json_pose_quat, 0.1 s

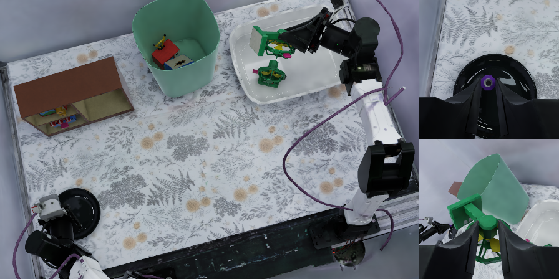R 516 -246 316, 70 72 -5, 52 -55 -66, 28. L 275 458 75, 87 5 -50, 6 -100 0, 20. Camera 57 88 1387, 22 -6 -97, -27 -96 0
{"right": {"position": [0.516, -0.246, 0.316], "rotation": [0.476, -0.723, -0.028, -0.500], "gripper": 0.028}, "left": {"position": [0.275, 0.458, 0.075], "rotation": [0.013, -0.865, -0.025, -0.501], "gripper": 0.020}}

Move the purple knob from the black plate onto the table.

{"right": {"position": [0.505, -0.238, 0.341], "rotation": [0.509, -0.693, -0.058, -0.508], "gripper": 0.000}, "left": {"position": [0.276, 0.459, 0.078], "rotation": [0.016, -0.863, -0.024, -0.504], "gripper": 0.000}}
